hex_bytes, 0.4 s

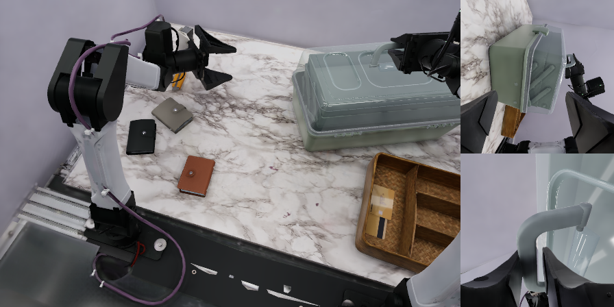R 390 468 579, 6 49 87, 5 87 -49, 21. L -13 559 628, 89 19 42, 14 -98 13, 79. Camera 714, -1 85 52, 100 1 0

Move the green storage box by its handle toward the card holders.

5B27DD74A85463D781E59800800800800800800066
